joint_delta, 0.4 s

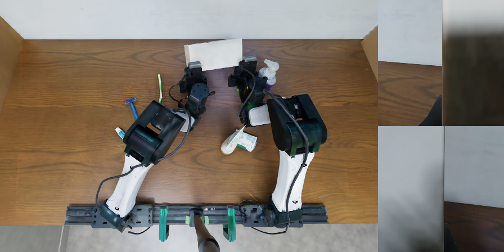R joints 10 132 58 70 0 0, 559 -160 114, 99 16 -6, 16 -99 1, 3. L joints -35 138 73 60 -43 -4, 537 25 106, 98 16 -7, 16 -99 0, 3. Camera 62 31 792, 32 0 -95, 0 -100 0

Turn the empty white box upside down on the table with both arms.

R501555477611513504497 L484547473622495543497
